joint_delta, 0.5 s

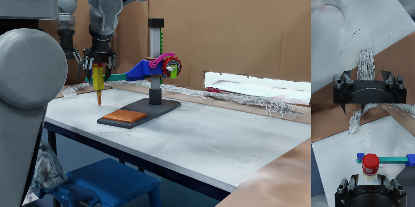R joints 10 64 -80 113 89 -31 36, 329 128 103, 26 49 -83, 89 -45 1, 49. L joints -42 -33 116 -75 -14 -26 46, 410 421 61, -11 -17 -98, -85 53 0, 74. Camera -270 -672 272, 71 66 -24, 68 -73 1

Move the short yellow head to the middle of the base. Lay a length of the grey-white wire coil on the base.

R537527450481523545496501 L577481465527510518464501
